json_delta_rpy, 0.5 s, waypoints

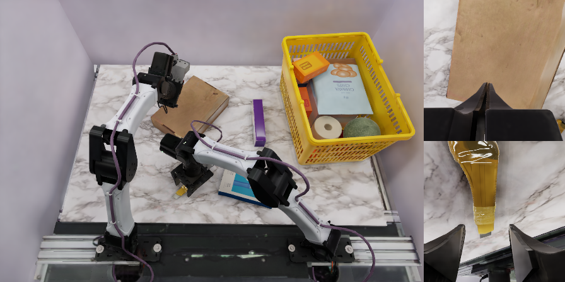R 203 132 26, -6 3 -100, -71 -70 2, 54. L 484 176 133, 51 -22 -83, -40 -92 0, 0. Camera -131 38 983, 48 0 -88, 0 -100 0

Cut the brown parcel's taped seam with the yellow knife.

{"right": {"position": {"x": -0.5, "y": 4.9, "z": -14.7}, "rotation": {"roll": 0.7, "pitch": -0.2, "yaw": -1.1}, "grip": 0.68}, "left": {"position": {"x": 0.1, "y": 0.2, "z": -0.1}}}
